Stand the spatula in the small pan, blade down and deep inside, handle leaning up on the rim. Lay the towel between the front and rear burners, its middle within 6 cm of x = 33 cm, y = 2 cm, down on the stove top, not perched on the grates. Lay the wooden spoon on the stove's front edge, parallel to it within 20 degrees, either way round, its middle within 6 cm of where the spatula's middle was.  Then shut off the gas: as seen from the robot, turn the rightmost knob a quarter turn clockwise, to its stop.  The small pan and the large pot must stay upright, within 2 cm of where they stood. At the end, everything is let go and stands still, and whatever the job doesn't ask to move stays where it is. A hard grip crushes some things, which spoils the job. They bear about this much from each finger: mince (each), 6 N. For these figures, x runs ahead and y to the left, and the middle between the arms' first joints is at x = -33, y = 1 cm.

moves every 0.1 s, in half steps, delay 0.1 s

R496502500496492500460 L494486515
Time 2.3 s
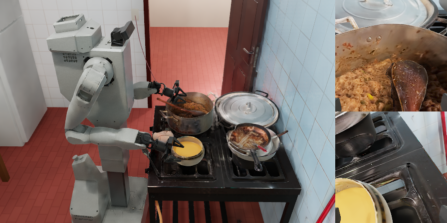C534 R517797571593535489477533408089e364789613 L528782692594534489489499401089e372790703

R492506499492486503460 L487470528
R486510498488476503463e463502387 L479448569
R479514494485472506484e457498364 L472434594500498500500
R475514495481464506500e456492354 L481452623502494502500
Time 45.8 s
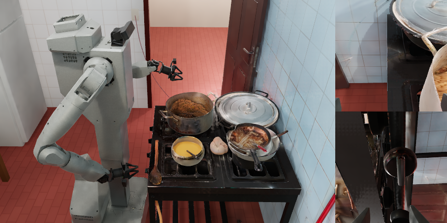C534 R452853600597498524500600507036e340769550 L524769749593537498498499400089e370779741

hold
hold
hold
hold
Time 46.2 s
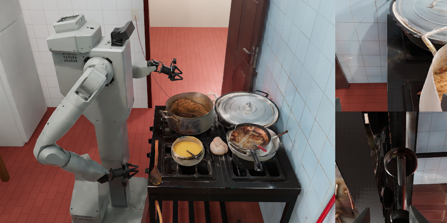C534 R452853600597498524500600507036e340769550 L524769749593537498498499400089e370779741

hold
hold
hold
hold
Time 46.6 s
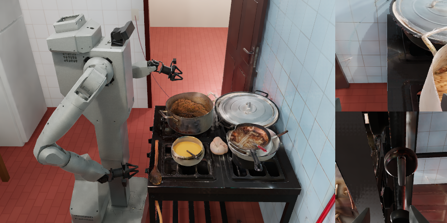C534 R452853600597498524500600507036e340769550 L524769749593537498498499400089e370779741

hold
hold
hold
hold
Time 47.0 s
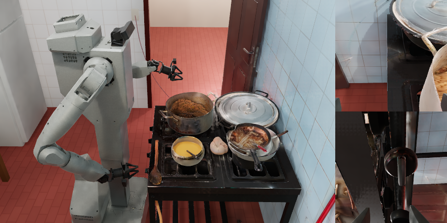C534 R452853600597498524500600507036e340769550 L524769749593537498498499400089e370779741

done
